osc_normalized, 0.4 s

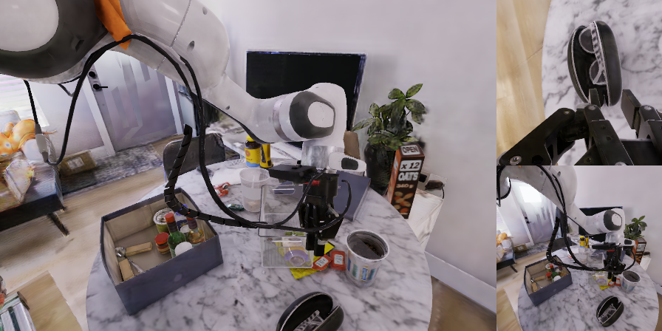R 543 -282 183, -46 -20 -87, 43 80 -41, 29. Camera 179 -436 601, 65 59 -48, 64 -76 -7

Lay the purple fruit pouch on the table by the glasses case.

[0.522, 0.465, 0.000, -0.079, -0.380, -0.295, 0.24]
